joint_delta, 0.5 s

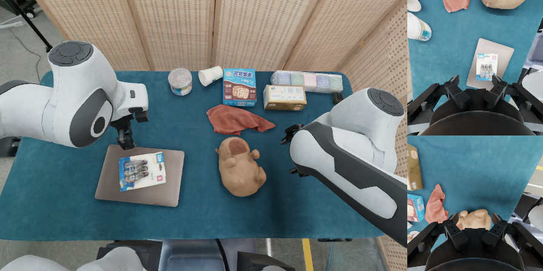R joints 31 -16 -35 -152 1 136 26, 397 -243 176, -4 17 -99, -96 -27 0, 85. L joints -17 -20 17 -150 8 130 21, 406 245 223, 0 0 -100, -95 -30 0, 85. Camera 173 3 832, 37 3 -93, 11 -99 1

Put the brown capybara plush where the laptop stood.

done
